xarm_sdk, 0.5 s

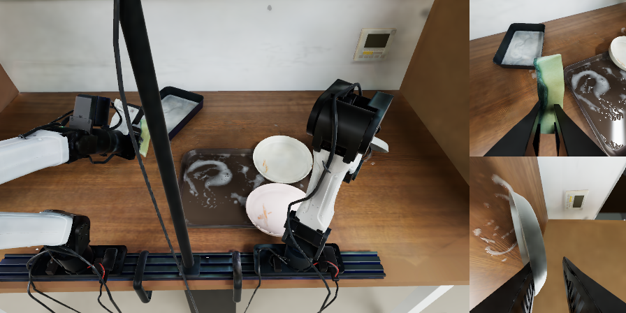R 340 -471 141, 82 -52 -25, 20 -14 97, 37. L 285 154 145, 69 -30 -65, -40 -92 0, 17. Camera -318 -102 693, 71 -1 -71, -1 -100 0
right.set_servo_cartesian([340.0, -470.8, 141.4, 104.3, -0.4, 57.5])
right.set_gripper_position(336)
left.set_servo_cartesian([284.7, 153.7, 145.5, 179.8, -49.2, -23.3])
left.set_gripper_position(154)

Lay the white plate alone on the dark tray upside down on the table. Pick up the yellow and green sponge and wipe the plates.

right.set_servo_cartesian([308.0, -450.8, 61.1, 119.7, 0.0, 56.9])
right.set_gripper_position(344)
left.set_servo_cartesian([284.6, 153.7, 145.5, 179.7, -49.2, -23.3])
left.set_gripper_position(0)
